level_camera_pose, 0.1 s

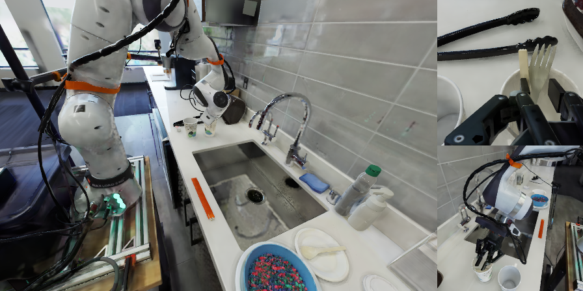R -30 454 959, -16 62 77, 98 0 20, 29. Camera 746, 3 57 82, 100 -5 0
R493614490484562577598500520029

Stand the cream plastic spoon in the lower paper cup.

R492614489484562577598500520030
